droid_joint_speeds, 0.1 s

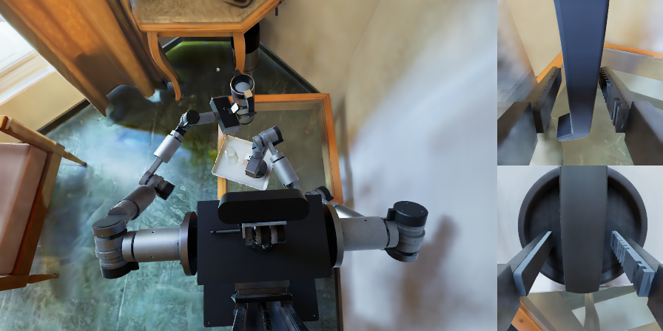R joints 130 -121 -96 -47 -20 94 -38, 350 -23 57, 0 -1 -100, 89 -45 1, 46. L joints -122 -93 127 -60 -75 41 67, 579 -12 196, 32 -87 -37, -94 -34 -1, 30. Camera -26 19 1281, 30 0 -95, -5 -100 -2

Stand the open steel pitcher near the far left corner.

[-0.01, 0.02, 0.00, -0.01, 0.00, 0.01, -0.02, 0.49, 0.00, 0.00, 0.00, 0.02, 0.00, 0.00, 0.00, 0.66]
